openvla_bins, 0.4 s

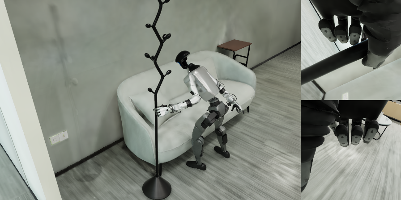R 821 124 2461, -11 81 58, -87 -36 34, 91, tips -27 -51 133, -35 -166 122, -3 -86 83, 11 -90 81, 23 -97 75. L 29 72 2022, -84 -24 48, -54 41 -74, 10, tips 6 87 131, 7 111 133, 8 90 84, 21 93 81, 32 98 73. Camera 1915, -3 -87 -49

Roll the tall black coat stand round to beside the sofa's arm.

128 128 128 128 128 128 255 128 128 128 128 128 128 128 128 128 128 128 128 128 128 128 118 132 123 128 138 135 0 128 128 128 128 128 128 128 128 128 128 128 128 128 128 128
